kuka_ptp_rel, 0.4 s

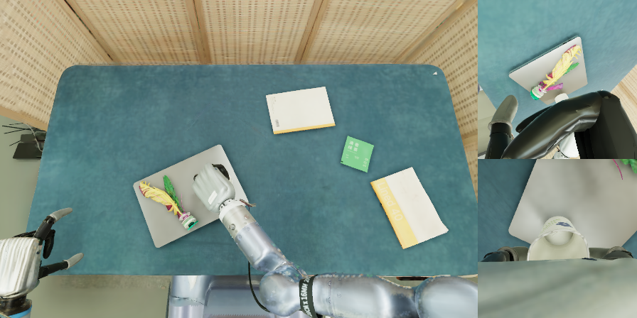R joints 80 -99 20 -85 -14 48 -90, 425 76 106, 8 -5 -100, 55 84 0, 66, tips -13 84 126, -29 142 145, -33 74 91, -46 78 77, -59 77 63. L joints 0 -74 -2 -91 90 93 3, 295 396 182, 41 -53 -75, 91 16 38, 96, tips 8 79 128, 13 165 131, 34 86 85, 42 90 62, 55 91 47. Camera 344 14 721, 25 1 -97, 2 -100 -1

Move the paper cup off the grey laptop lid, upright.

R: PTP_REL {A1 -12.14, A2 9.66, A3 -3.47, A4 -9.45, A5 -11.87, A6 -2.28, A7 4.94}
R: GRIP(61.5)
L: PTP_REL {A1 -6.72, A2 -1.26, A3 2.68, A4 -4.30, A5 5.43, A6 -5.48, A7 17.64}
L: GRIP(86.9)
L: SET_thumb({thumb_x 0.0, thumb_y 2.5, thumb_z -1.1})
L: SET_index({index_x 1.1, index_y -2.7, index_z 0.7})
